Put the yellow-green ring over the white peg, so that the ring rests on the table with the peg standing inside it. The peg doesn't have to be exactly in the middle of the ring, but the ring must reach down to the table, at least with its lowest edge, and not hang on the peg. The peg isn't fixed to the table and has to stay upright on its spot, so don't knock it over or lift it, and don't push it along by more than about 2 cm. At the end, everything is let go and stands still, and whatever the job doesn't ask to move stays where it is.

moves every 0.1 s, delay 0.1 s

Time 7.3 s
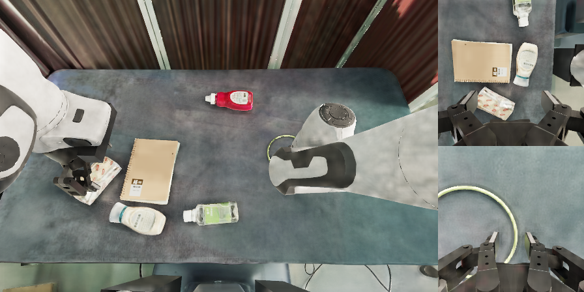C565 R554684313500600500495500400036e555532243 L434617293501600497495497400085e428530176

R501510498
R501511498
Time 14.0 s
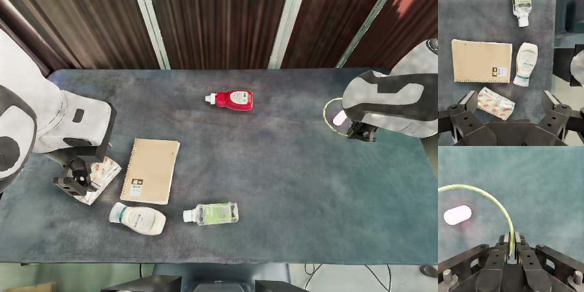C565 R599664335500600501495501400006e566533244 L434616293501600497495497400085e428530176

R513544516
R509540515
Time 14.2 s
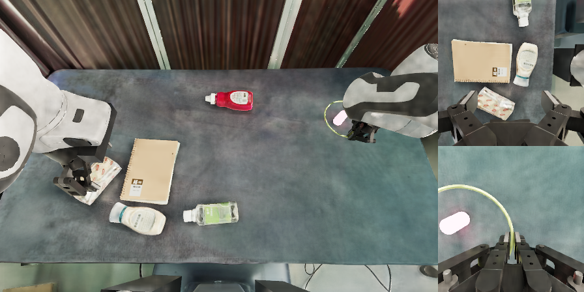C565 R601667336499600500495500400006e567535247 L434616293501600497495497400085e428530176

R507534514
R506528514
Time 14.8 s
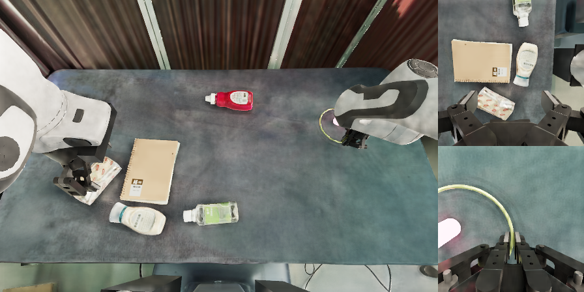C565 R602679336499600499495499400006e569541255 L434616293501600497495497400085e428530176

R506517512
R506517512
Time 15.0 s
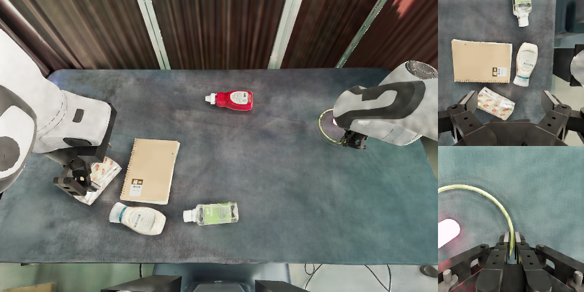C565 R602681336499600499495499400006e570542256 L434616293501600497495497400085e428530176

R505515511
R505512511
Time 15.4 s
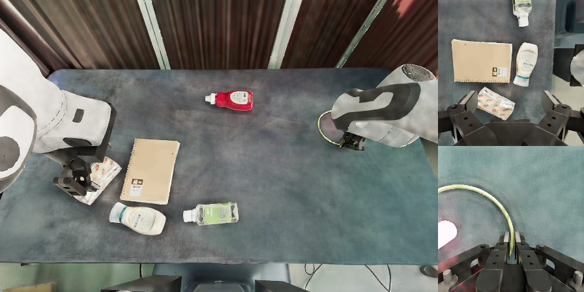C565 R602683336499600499495499400006e570543257 L434616293501600497495497400085e428530176

R506507512
R505507510
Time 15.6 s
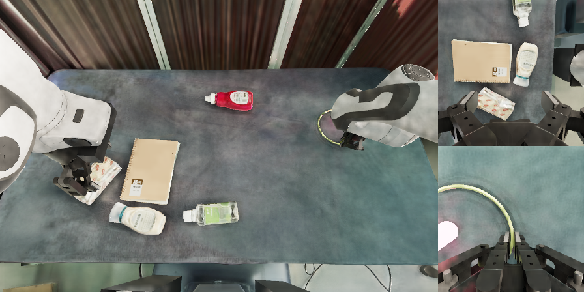C565 R602683337499600499495499400006e570543257 L434616293501600497495497400085e428530176

R503506506
R502504503
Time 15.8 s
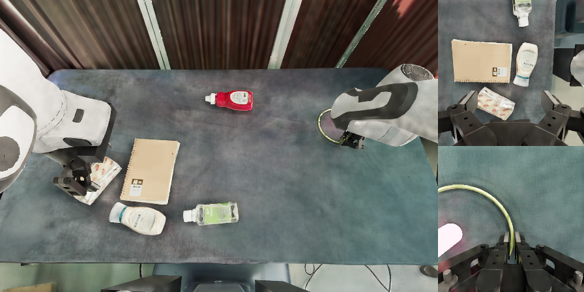C565 R603684339500600501495501400006e570544258 L434616293501600497495497400085e428530176

hold
hold
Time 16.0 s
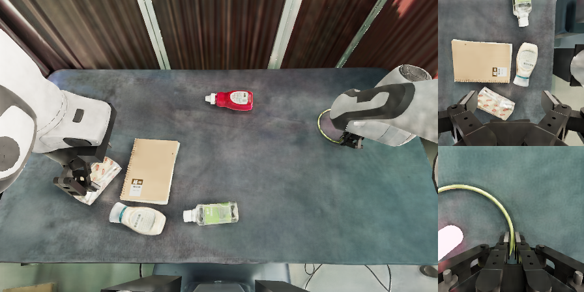C565 R603685339500600501496501400006e571545259 L434616293501600497495497400085e428530176

R500498499
R499498498
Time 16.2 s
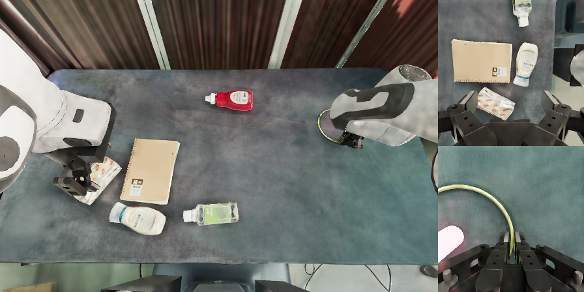C565 R603685340500600501496501400006e571545259 L434616293501600497495497400085e428530176

R499498498
R499498498
R499498498
R499498498
R499498498
R499498498
R499498498
R499498498
R499498498
R499498498
R499499498
R499499497
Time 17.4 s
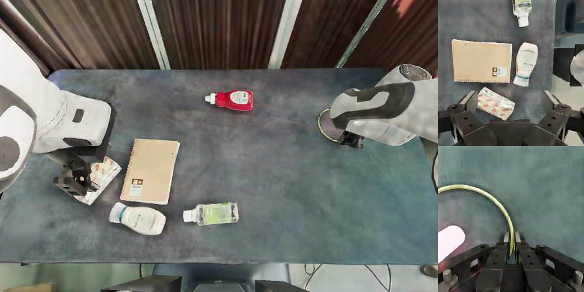C565 R603685340500600501496501400006e571545259 L434616293501600497495497400085e428530176

R499500497
R499500498
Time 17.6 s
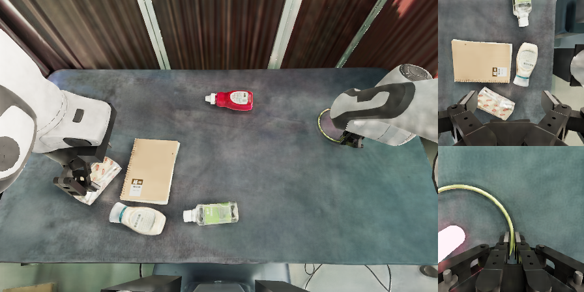C565 R603685340500600501496501400006e571545259 L434616293501600497495497400085e428530176

hold
hold
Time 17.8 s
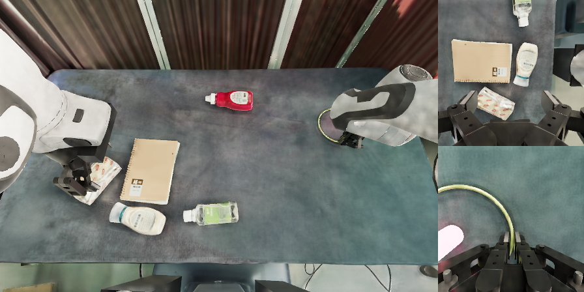C565 R603685339500600501496501400006e571545259 L434616293501600497495497400085e428530176

R500500500500500500516
R500500500500500500516
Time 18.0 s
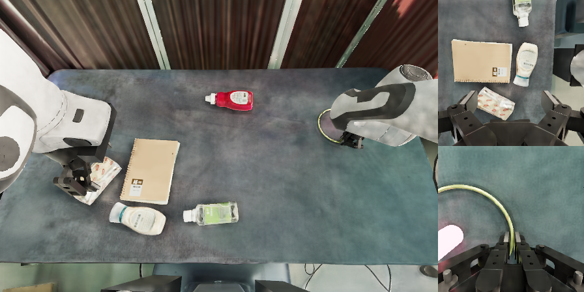C565 R603685339500600501496501400006e571545259 L434616293501600497495497400085e428530176

R500500500500500500515
R500500500500500500507
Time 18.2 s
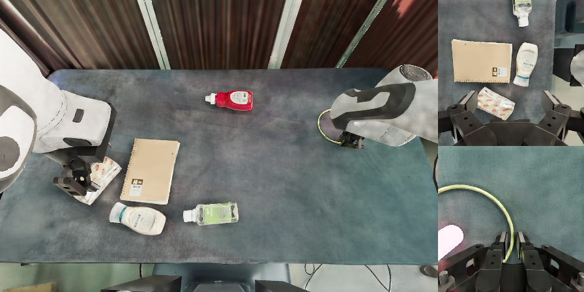C565 R603685339500600501496501400018e571545259 L434616293501600497495497400085e428530176

hold
hold
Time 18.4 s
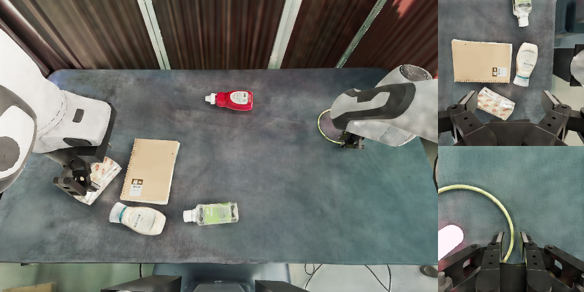C565 R603685339500600501496501400022e571544259 L434616293501600497495497400085e428530176

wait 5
R500489500
R500478500
R500457498
R500440495
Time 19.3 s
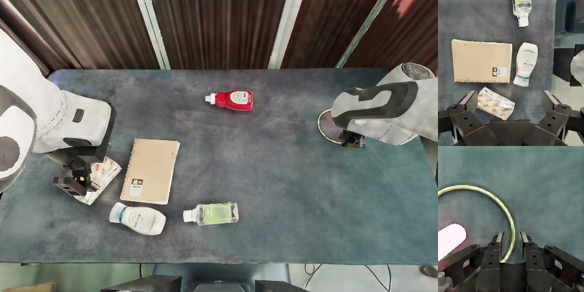C565 R603682340500600501496501400022e570543257 L434616293501600497495497400085e428530176

R500430493
R500427490
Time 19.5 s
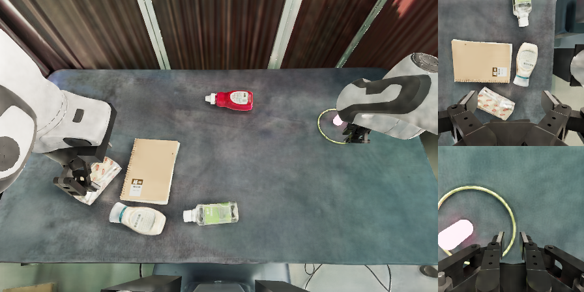C565 R603674340499600502495501400022e569540253 L434616293501600497495497400085e428530176

R500449490
R501472491
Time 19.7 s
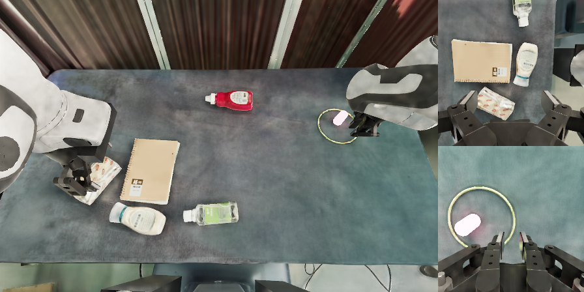C565 R602663340498600502495502400022e568535248 L434616293501600497495497400085e428530176

R502493492498500498500
R503504494497500498500
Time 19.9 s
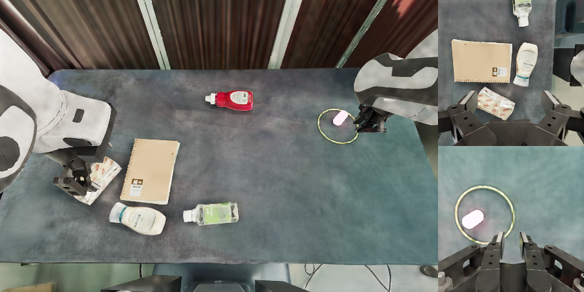C565 R602658339498600503495503400022e567533244 L434616293501600497495497400085e428530176

R504507495497500498500
R505505498498500498500
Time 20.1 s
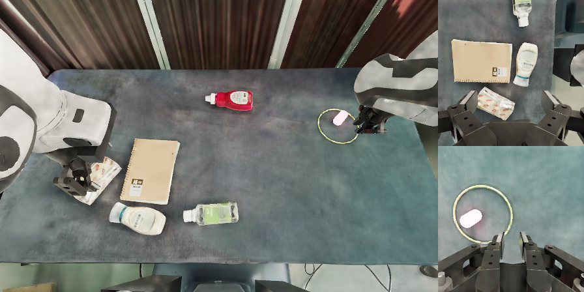C565 R602658338498600502495502400022e567533243 L434616293501600497495497400085e428530176

R505503500
R504502501
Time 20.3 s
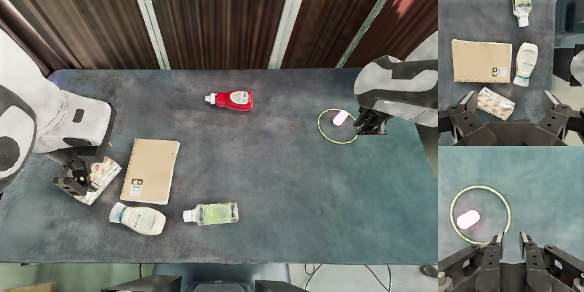C565 R602658337498600502496501400022e567533243 L434616293501600497495497400085e428530176

R502502502
R501501503
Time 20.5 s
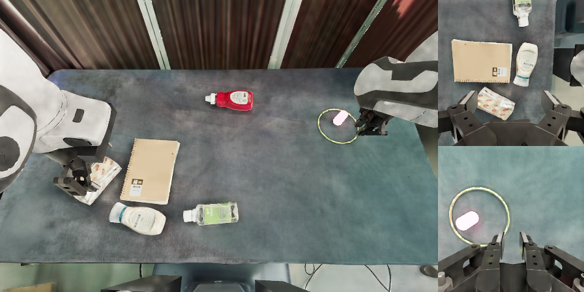C565 R603658337499600501496501400022e567533243 L434616293501600497495497400085e428530176

R501501503
R501500504
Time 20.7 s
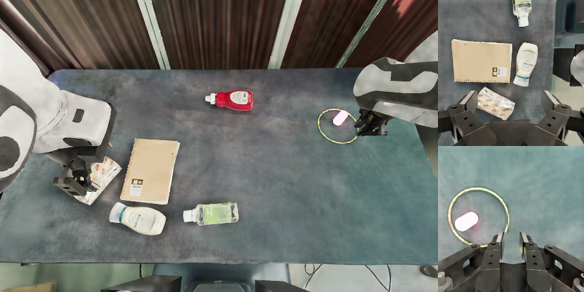C565 R603659337499600501496501400022e567533244 L434616293501600497495497400085e428530176

R501499504
R501499504
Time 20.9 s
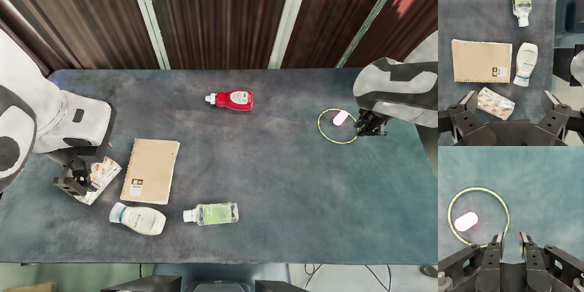C565 R603659337499600501495501400022e567533244 L434616293501600497495497400085e428530176

R501499503
hold
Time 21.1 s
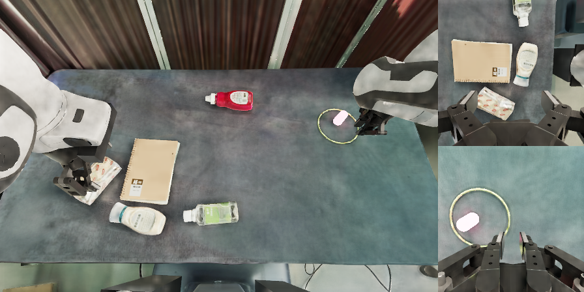C565 R603659338499600501495501400022e567533244 L434616293501600497495497400085e428530176

hold
hold
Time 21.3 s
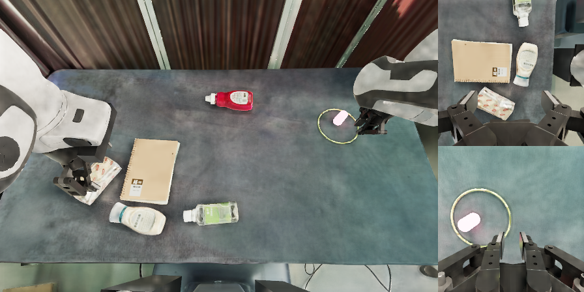C565 R603659338500600501495501400022e567533244 L434616293501600497495497400085e428530176

hold
hold
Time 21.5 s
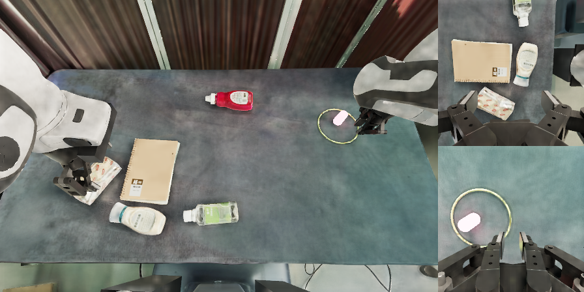C565 R603659338500600501495501400022e567533244 L434616293501600497495497400085e428530176

hold
hold
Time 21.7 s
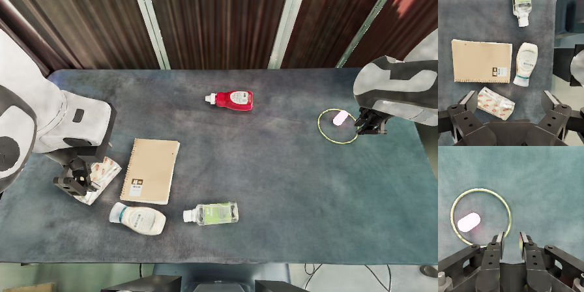C565 R603659338500600501495501400022e567533244 L434616293501600497495497400085e428530176

hold
hold
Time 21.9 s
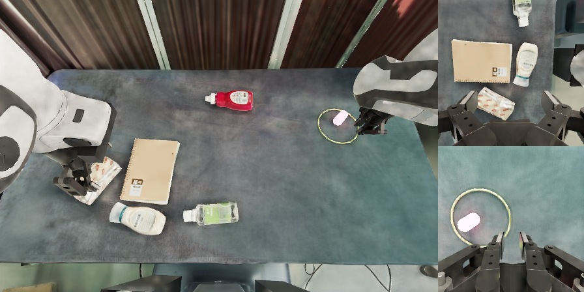C565 R603659338500600501495501400022e567533244 L434616293501600497495497400085e428530176

hold
hold
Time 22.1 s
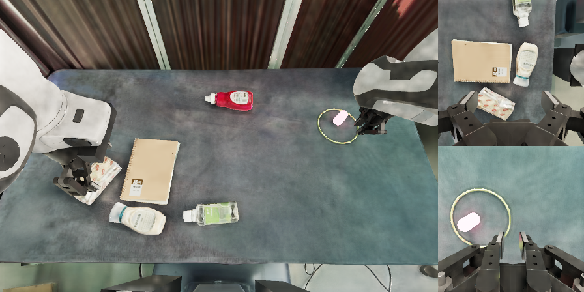C565 R603659338499600501495501400022e567533244 L434616293501600497495497400085e428530176

hold
hold
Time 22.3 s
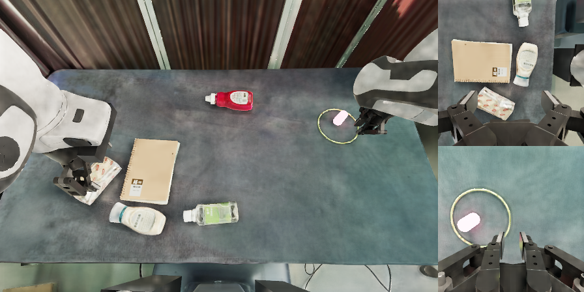C565 R603659338499600501495501400022e567533244 L434616293501600497495497400085e428530176

hold
hold
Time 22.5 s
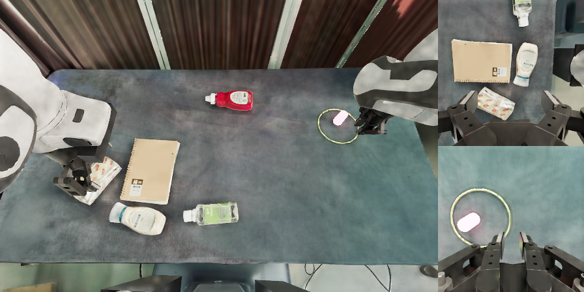C565 R603659338499600501495501400022e567533244 L434616293501600497495497400085e428530176

done
